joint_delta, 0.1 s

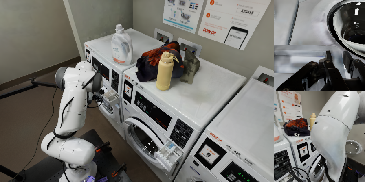R joints 31 37 25 -118 -88 139 125, 395 477 -322, 55 -2 -84, 1 100 -2, 22. Camera 40 -434 663, 48 54 -69, 75 -66 0

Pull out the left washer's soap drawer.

R491484516475526515490519
